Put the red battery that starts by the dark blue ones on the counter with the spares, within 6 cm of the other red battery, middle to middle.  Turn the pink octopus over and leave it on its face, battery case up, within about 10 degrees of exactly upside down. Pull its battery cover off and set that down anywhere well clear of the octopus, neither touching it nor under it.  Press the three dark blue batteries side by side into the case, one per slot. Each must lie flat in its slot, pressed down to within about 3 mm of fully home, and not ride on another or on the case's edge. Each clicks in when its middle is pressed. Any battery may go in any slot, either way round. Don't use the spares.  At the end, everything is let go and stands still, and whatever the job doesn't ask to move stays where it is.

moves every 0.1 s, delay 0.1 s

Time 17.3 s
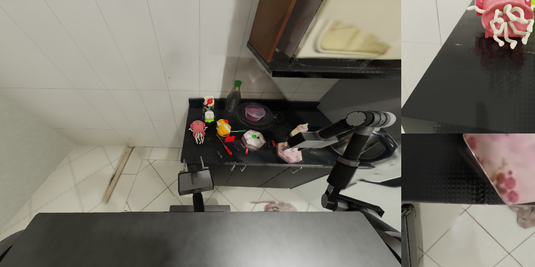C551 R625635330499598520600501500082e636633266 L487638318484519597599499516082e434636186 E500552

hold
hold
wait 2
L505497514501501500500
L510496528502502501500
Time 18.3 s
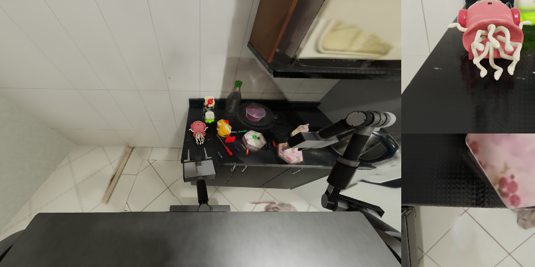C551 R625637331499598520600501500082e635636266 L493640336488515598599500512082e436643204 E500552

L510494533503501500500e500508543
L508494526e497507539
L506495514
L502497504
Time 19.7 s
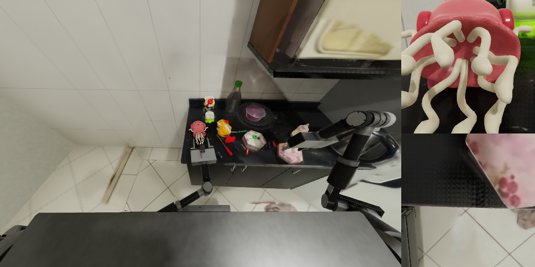C551 R625637331499598520600501500082e635636266 L498652362489502599599500511082e431648240 E500552

L498504514502500500500e495498521
L499500507501500500460e495499515
L500499502500500501460
L500499500500500500460
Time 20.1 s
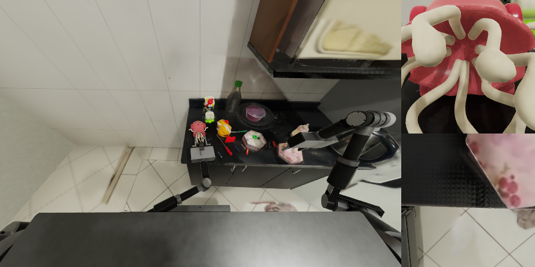C551 R625637331499598520600501500082e635636266 L497654367489499599599500511055e430648247 E500552

L500499500500500500460
L500499500500500500460
L500499500500500500460
hold
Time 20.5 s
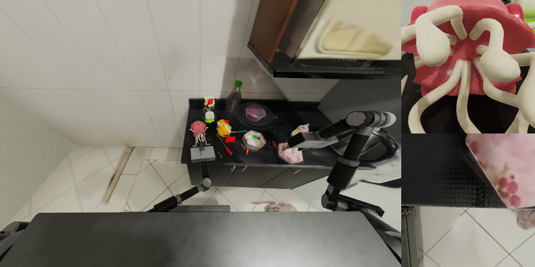C551 R625637331499598520600501500082e635636266 L497654367488500599599500512052e430648247 E500552

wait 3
L500497500
L500494500
L500489500
L500485500
L500483498500500507490e497500502
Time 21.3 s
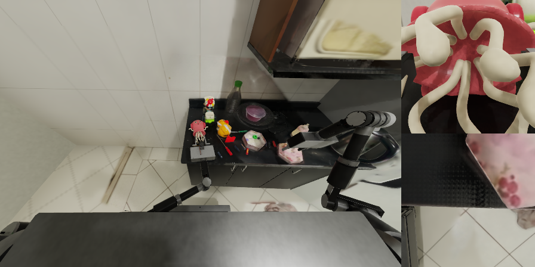C551 R625637331499598520600501500082e635636266 L497651367488500599599500512052e430648246 E500552

L500481495499500513490e496500501
L500481491497500524490
Re507497498 L499483488496500533490
Re508497498 L499488484496500541490
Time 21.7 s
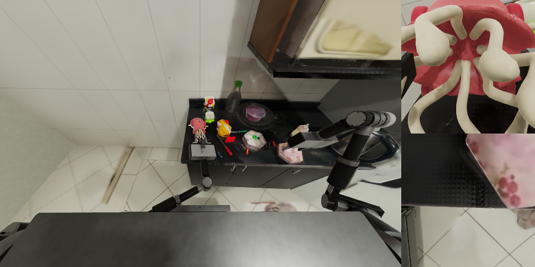C551 R625637331499598520600501500082e636636266 L497643365489500599595529511052e429648245 E500552

L499491482495500548490
L499495480495500550490
L499498478495500549490
R477497504 L499500476495500550490
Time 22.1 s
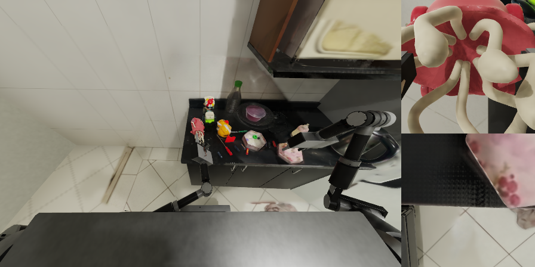C551 R625637331499598520600501500082e636635267 L497640357489499599551586507052e427649240 E500552

R455495508501499500500 L498500476495500550490
R441494511502497500500 L498500476496499550490
R436494512 L498500476496499550490e498500473
R433493512501498500500e464496530 L499500477496499550490e500499470
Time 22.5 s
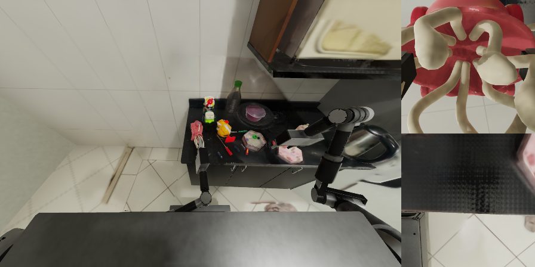C551 R607636334500598521600500501082e626636274 L496640347490497599475597500052e425651233 E500552

R433493512e463495528 L498501478496498550490
R434493512501497500500 L498500481496498550490
R433493512502497500500 L498501483496498550490
R433493511 L499504487496498543490
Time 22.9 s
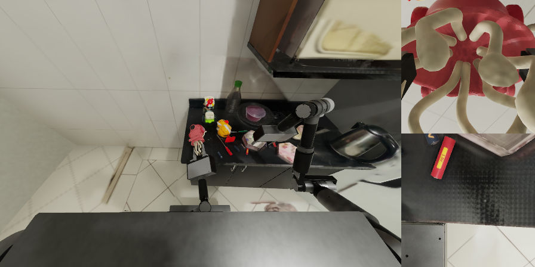C551 R579633339499598522600500503082e609634285 L495640338490495599414551494052e424651223 E500552

R433494511501498500500 L500506490497499537490e503496480
R433493511501497500500 L500510494498499526490e503497484
R433493511 L498516497499498517490
R434494511501498500500 L499518500500500509490
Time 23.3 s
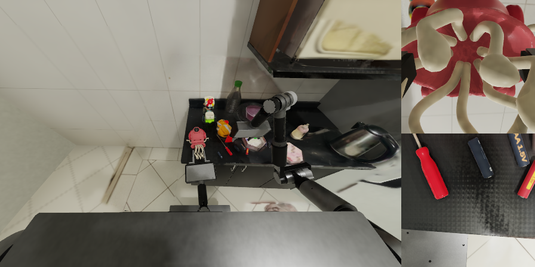C551 R548631345499597523600499505082e588630293 L495645334491494599400502491052e424650217 E500552

R436495510 L500520500
R439497510501498500500 L500520500
R441498510 L500519500
R443500510 L500517501
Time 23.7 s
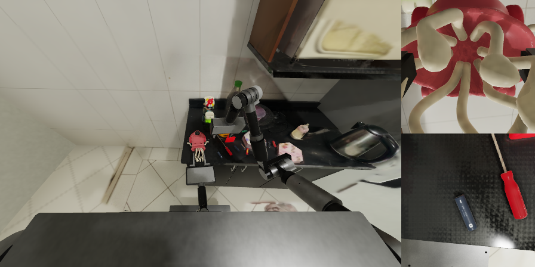C551 R526630349499597525600499507082e572624296 L495652334491494599400500491052e423650218 E500552

R445501510 L500515501e503499501
R449502510e474480507 L500511500e503498499
R451502510e477479507 L499507500
R461501509 L500503500
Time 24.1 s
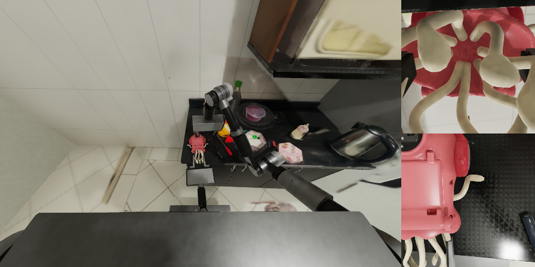C551 R503631354499597525600499507082e559617297 L495658334491494599400499491052e423650219 E500552

R469501506
R484501503
R496500500
hold
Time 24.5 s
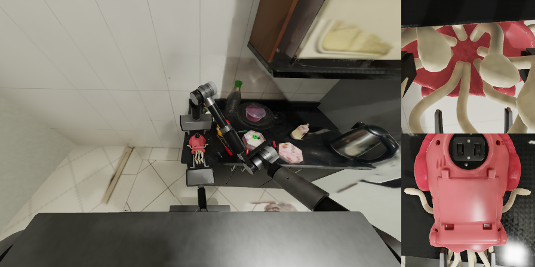C551 R492631355498597525600499508082e552612298 L495659334491494599400499491052e423650219 E500552

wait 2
L500501500
L500503500
hold
L500502500
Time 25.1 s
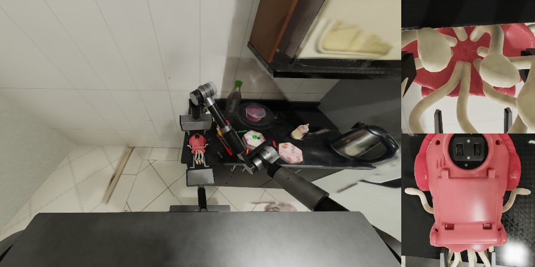C551 R492631355499597525600499508082e552612298 L495659334491494599400500491052e423650219 E500552

L500504500
L500504500
L500500500
L500500500
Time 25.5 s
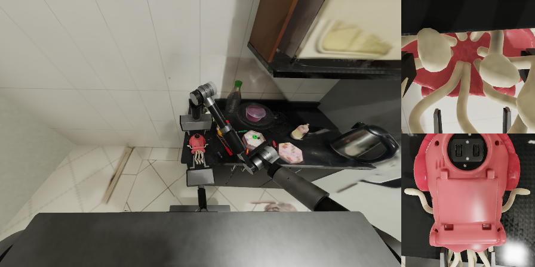C551 R492631355499597525600499508082e552612298 L495659334491493599400500491052e424650220 E500552

hold
hold
R501508492497499500500
R502518483493499500500
R503525477491500500500
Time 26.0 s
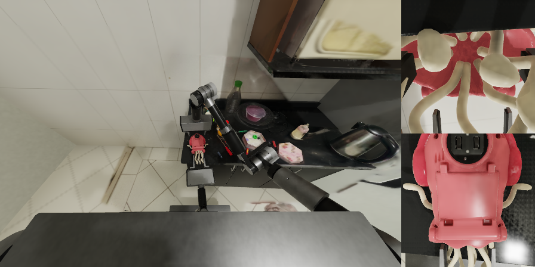C551 R493633353499597522600500508082e553613297 L495659334491493599400500491052e424650220 E500552

R504528475490500500500
R503527479491500500500e510510496
R503524484493500500500e512508499
R504519493497499499500
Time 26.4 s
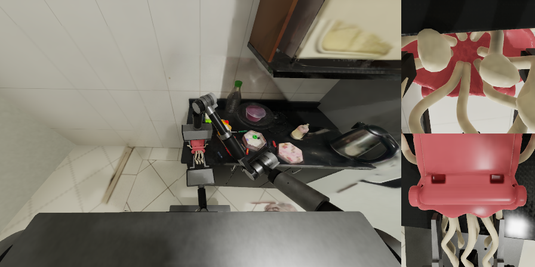C551 R494644344498600509600501508082e554618294 L495659334491493599400500491052e424650220 E500552

R501515498
R500510499
R500507500
R500503500499500500460e506498505
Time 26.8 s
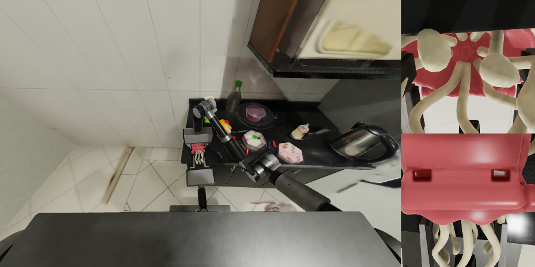C551 R494650343499600507600501509082e557621293 L495659334491493599400500491052e424650220 E500552

R500500500499500500460e506497506
R501499501500500500460
R500500500500500500460
R500500500500500500460
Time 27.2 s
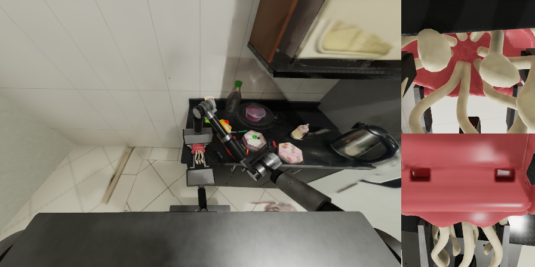C551 R494651342499600506600501509067e558620294 L495659334491493599400500491052e424650220 E500552

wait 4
R500495500
R500491500
R500489499
R500488499
R500488500e503492509
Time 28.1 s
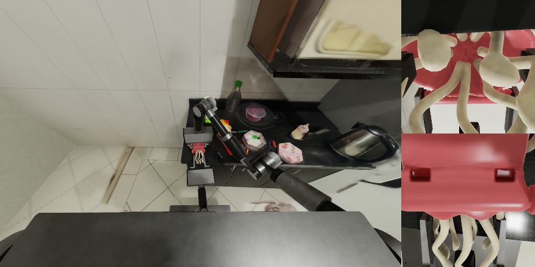C551 R495648343499600506600500509067e558619295 L495659335491493599400500491052e424650220 E500552

R500488500e504491510
R500490500
R500492500
R500495500
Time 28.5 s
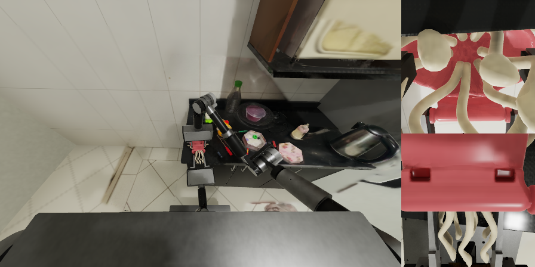C551 R495644342499600506600500509067e558617298 L495659335491493599400500491052e424650220 E500552

hold
hold
hold
R517492498
R535484497500501500490
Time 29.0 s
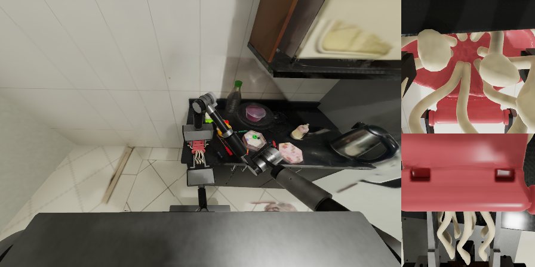C551 R496642342499600506600500509067e560617298 L495659335491493599400500491052e424650220 E500552

R551491496500502500490
R560500493499502500490
R563505492499503500490
R563505493499503500490
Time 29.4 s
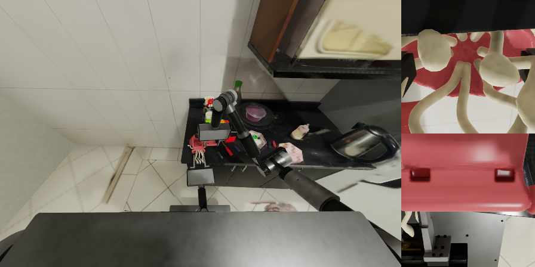C551 R517639339499600506600501507067e573622298 L495659335491493599400500491052e424650220 E500552

R564505492499502499490
R563504492499503499490
R563504491499503500490
R563504491499502500490
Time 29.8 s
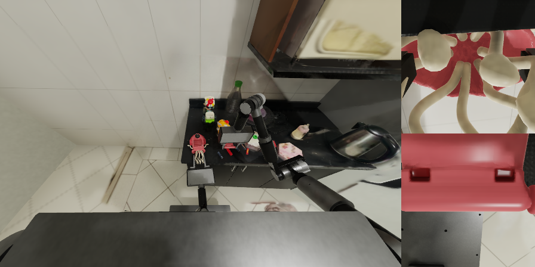C551 R543641336500600504600500503067e592629294 L495659335491493599400500491052e424650220 E500552

R564504492499503500490
R564504492499503500490
R564504491499503499490
R564504491499503499490
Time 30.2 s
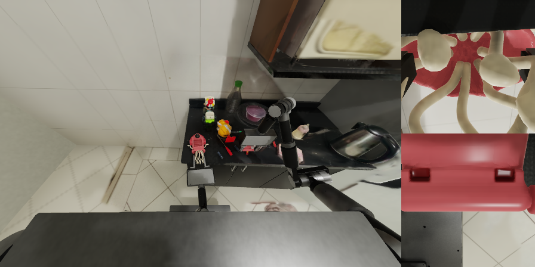C551 R570643333499600503600501500067e611633288 L495659335491493599400500491052e424650220 E500552

R563504491
R563505491498502500490
R557513491498503499490
R551521492499503499490
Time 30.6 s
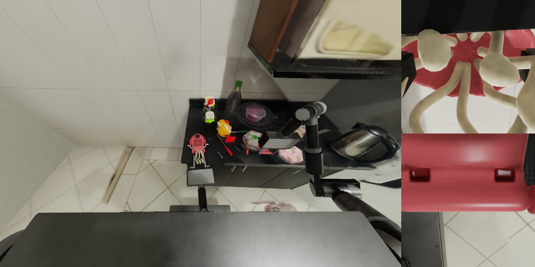C551 R598646329500600501600500497067e631634276 L495659335491493599400500491052e424650220 E500552

R531532494
R514540496
R504535496
R502526497
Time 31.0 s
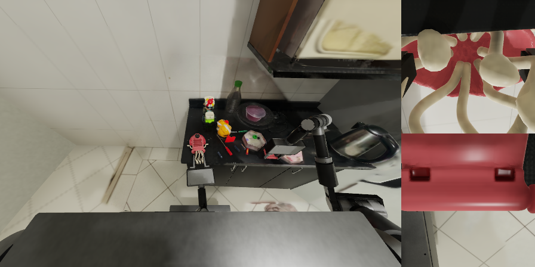C551 R606658328500600501600500496067e639635265 L495659335491493599400500491052e424650220 E500552

R501513499
R500504499
hold
hold
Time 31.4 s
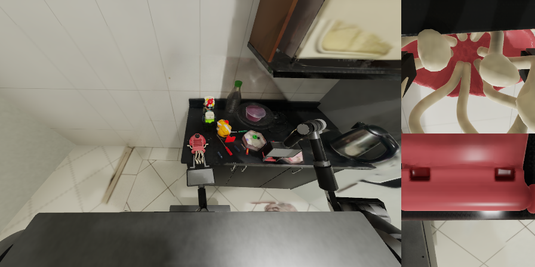C551 R606663327500600500600500496067e640637261 L495659335491493599400500491052e424650220 E500552

R500501500
R500502500
R500503499
R500504500
R500503500
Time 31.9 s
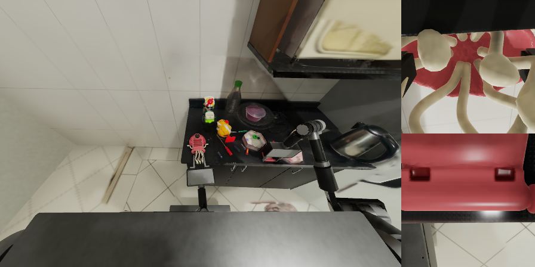C551 R606665327500600501600500496067e640637260 L495659335491493599400500491052e424650220 E500552

R500502500
R500503500
R500503500
R500503499
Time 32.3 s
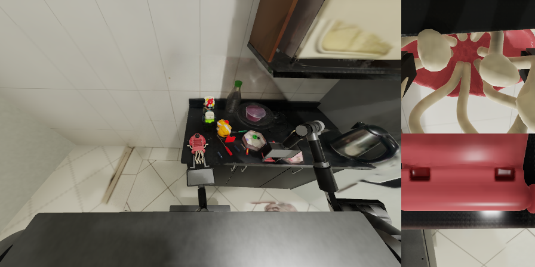C551 R606666327500600500600500496067e640637260 L495659335491493599400500491052e424650220 E500552

R500503500
R500500500
R500500500
R500500500
R500499500
R500498500
R500498499
R500499500
hold
R500498500
R500496500
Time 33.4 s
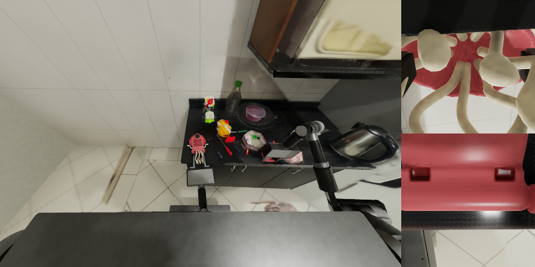C552 R607670329500600500600500496067e640642262 L495664336490493599400500490052e425655221 E500552

R500497500500500500514
R500499500500500500513
R500500500500500500508
hold
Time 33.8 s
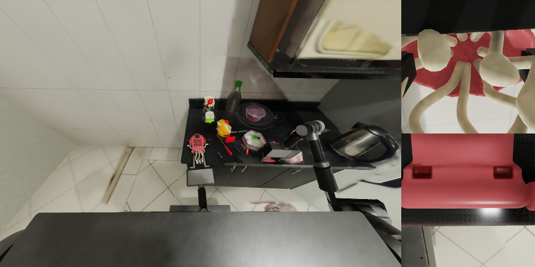C552 R607670329500600500600500497081e640641263 L495664336490493599400500490052e425655221 E500552

hold
hold
R500480500
R500461500
R485460510504506500460
